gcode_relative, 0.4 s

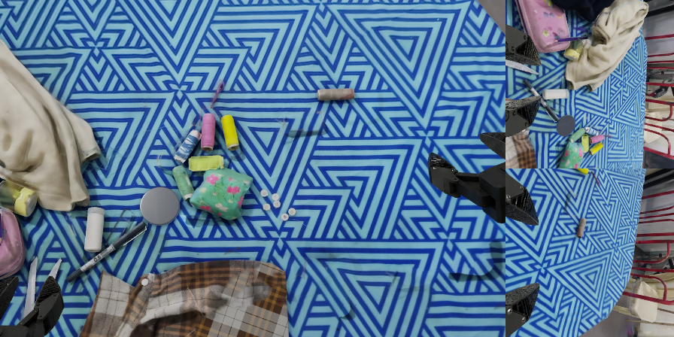R 442 -294 156, 73 10 -67, 11 -99 -3, 76. L 407 321 163, 71 -23 -66, -26 -96 5, 42. Camera 160 86 1098, 33 -9 -94, -27 -96 0

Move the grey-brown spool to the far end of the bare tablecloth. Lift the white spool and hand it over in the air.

T1 G91 G1 X46.9 Y28.2 Z-24.5 A0.0 B3.1 C-5.5 S75.6
T2 G91 G1 X22.7 Y-15.1 Z-26.0 A-1.1 B4.5 C-0.5 S40.3
